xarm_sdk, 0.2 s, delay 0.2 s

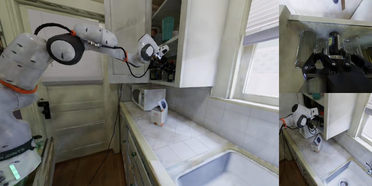R 879 -212 442, 76 -20 -62, 26 97 0, 72. Camera 216 -617 415, 62 76 -19, 78 -63 1
arm.set_servo_cartesian([878.5, -211.8, 442.4, 179.9, 51.7, 165.0])
arm.set_gripper_position(690)

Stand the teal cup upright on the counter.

arm.set_servo_cartesian([865.0, -207.3, 446.8, 179.6, 51.7, 164.8])
arm.set_gripper_position(687)
